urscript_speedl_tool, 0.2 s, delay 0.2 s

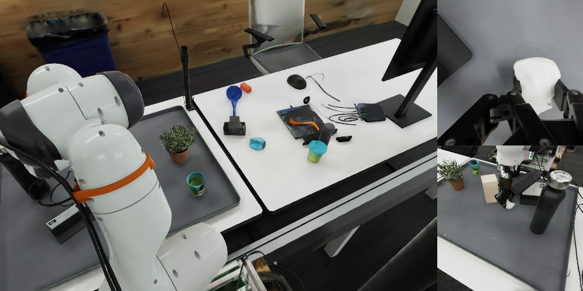R -480 854 624, -1 100 1, -16 -2 99, 39. Camera 892, 0 73 68, 100 0 0

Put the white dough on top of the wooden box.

speedl(in_tool([0.000, 0.000, -0.009, 0.00, 0.00, 0.00]), a=5)
rq_move(255)
